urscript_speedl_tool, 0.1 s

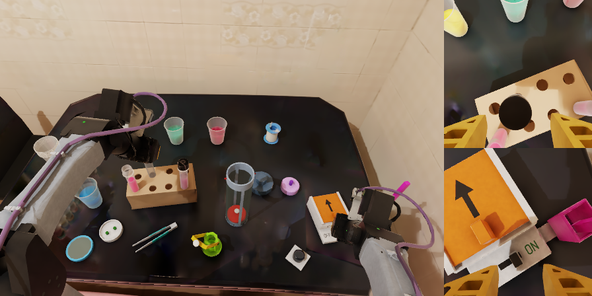R 337 719 320, 20 84 50, 94 -1 -35, 30. L -211 580 478, 11 84 53, 97 2 -23, 46. Camera 788, 0 77 64, 100 0 0

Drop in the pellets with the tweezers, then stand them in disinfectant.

speedl(in_tool([0.010, -0.004, -0.025, 0.01, 0.04, -0.04]), a=5) # right
rq_move(172) # right
speedl(in_tool([0.000, 0.000, 0.000, 0.00, 0.00, 0.00]), a=5) # left
rq_move(129) # left
